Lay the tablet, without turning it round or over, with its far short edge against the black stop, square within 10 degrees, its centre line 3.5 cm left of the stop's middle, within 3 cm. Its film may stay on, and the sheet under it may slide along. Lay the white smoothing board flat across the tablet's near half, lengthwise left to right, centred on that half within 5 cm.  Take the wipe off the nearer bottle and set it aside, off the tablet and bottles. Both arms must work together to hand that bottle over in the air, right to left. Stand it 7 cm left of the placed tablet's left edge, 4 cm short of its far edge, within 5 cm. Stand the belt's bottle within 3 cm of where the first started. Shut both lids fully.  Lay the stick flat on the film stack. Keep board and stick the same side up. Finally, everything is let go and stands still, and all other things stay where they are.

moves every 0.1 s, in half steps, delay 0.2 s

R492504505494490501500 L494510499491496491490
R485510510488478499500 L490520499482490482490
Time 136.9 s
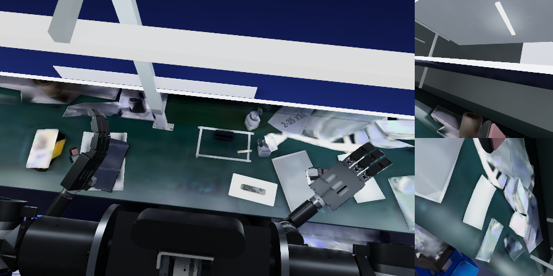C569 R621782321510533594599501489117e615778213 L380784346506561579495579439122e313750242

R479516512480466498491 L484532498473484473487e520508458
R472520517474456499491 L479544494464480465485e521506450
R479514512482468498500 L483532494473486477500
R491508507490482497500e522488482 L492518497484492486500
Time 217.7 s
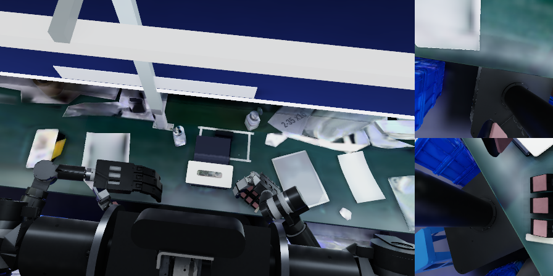C569 R539832306431551551543586473075e605781235 L425812298539539416446436445117e343771247

hold
hold
R500502502
R500504502
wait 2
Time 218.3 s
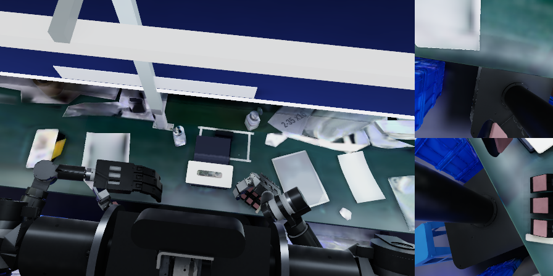C569 R539832305429551550544586474075e606781235 L425812298539539416446436445117e343771247

hold
hold
R513500491
R524498481
R532500477
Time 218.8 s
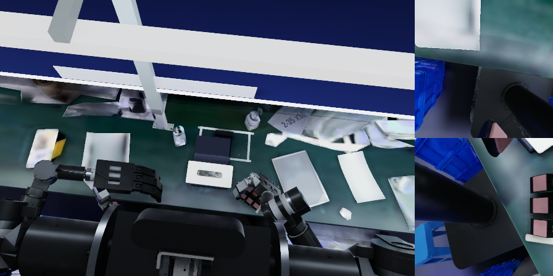C569 R539832305429550550544586474075e607781234 L425812298539539416446436445117e343771247

R536502474500498502500
R523502473500488500500
R513502474500480498500
R509500475500478500500
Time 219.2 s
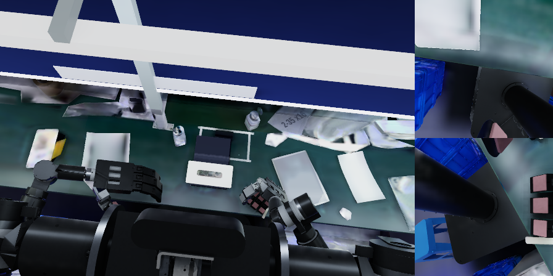C569 R546832299428550548544587476075e614780229 L425812298539539416446436445117e343771247

R509500475500476500500
R511502475502476500500
R514502476502476500500
R514500476500476500500
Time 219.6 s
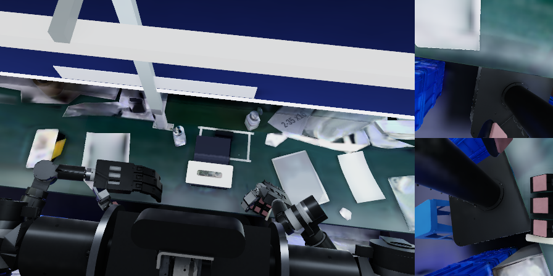C569 R548832293420550532548587486075e623779229 L425812298539539416446436445117e343771247

R516500478500476500500
R516502480500478500500e527492493
R514502482500480500500e521492492
R507500489500490500500
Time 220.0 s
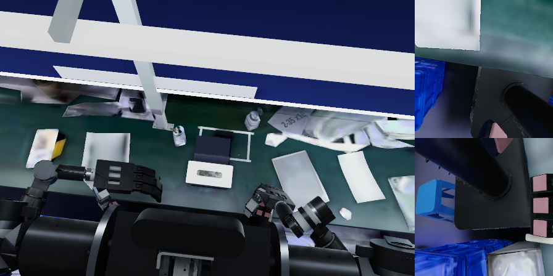C569 R550832288415550518550587494075e631777228 L425812298539539416446436445117e343771247

hold
hold
hold
R494480503
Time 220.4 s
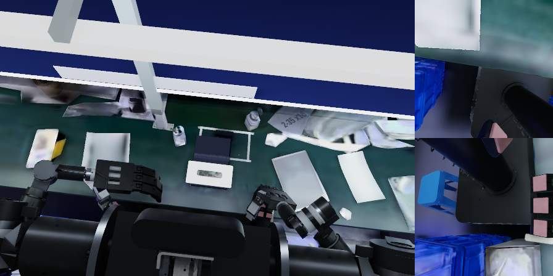C569 R552832286414550512550587498075e633777228 L425812298539539416446436445117e343771247

R488460503
R492434503508494499500
R498412502516488498500
R508458503534476495500
R516510502552464493500e567472429
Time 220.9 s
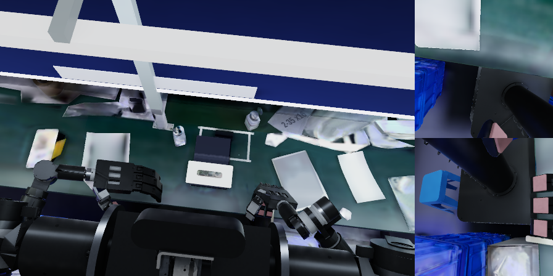C569 R550821286414550511551586503075e633777229 L425812298539539416446436445117e343771247

R519522490539468492500e557472428
R515518486523476492500
R510512495519480492490
R510510497516482494490
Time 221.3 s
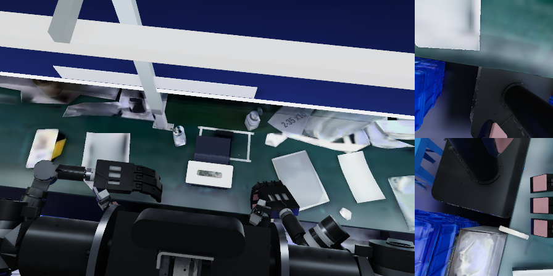C569 R553820286415552507550577540075e643772220 L425812298539539416446436445117e343771247

R512514497523472492500e533478466
R516518498531464487500e538470460
R513516493521474490500
R510510497514482495500
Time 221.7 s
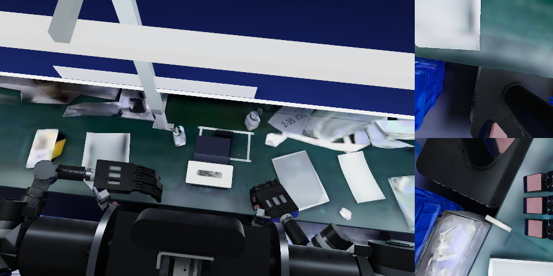C569 R555823286418557500544564563065e650768216 L425812298539539416446436445117e343771247

R510510499517476492500
R512514499523470490500e527478485
R514516499523468490500e526478483
R516516496523468488500
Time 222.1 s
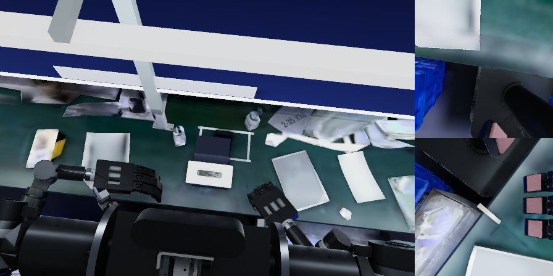C569 R557825286423563492531548582065e658763214 L425812298539539416446436445117e343771247

R512512499517474490500
R508508499512482495500
R510510501519472492494e521484506
R514516499525458487494e532478521
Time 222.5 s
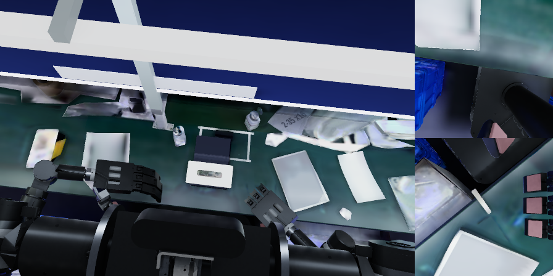C569 R559828285429569487517535592065e663759214 L425812298539539416446436445117e343771247

R514516499521464488500
R512512501517474492500
R508508501515476492500
R508508501511478493500
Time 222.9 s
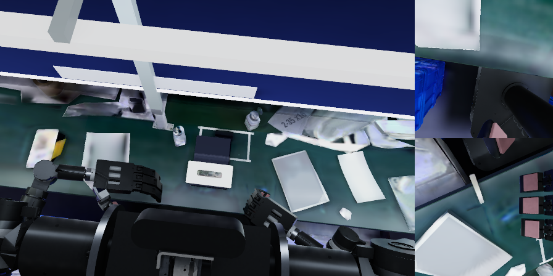C569 R561830285439577481494519598059e669755218 L425812298539539416446436445117e343771247

R510512501517466492500
R514516501525452487500
R515512505521462490500
R512510503519470490500
